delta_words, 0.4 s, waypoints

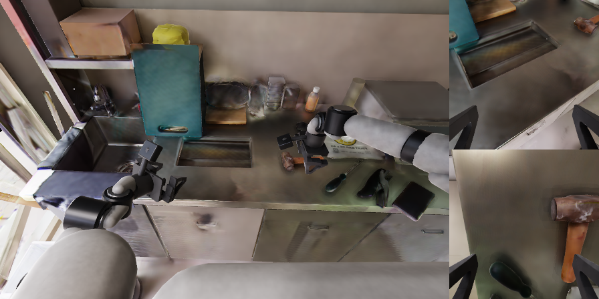R 274 555 494, 0 100 0, -2 0 100, 89. L -148 496 393, 50 48 72, 83 -3 -56, 89. Base. Camera 660, 1 71 70, 100 -1 0

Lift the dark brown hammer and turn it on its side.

R right 0 tipaway 0 L right 0 tipaway 0 B519499500
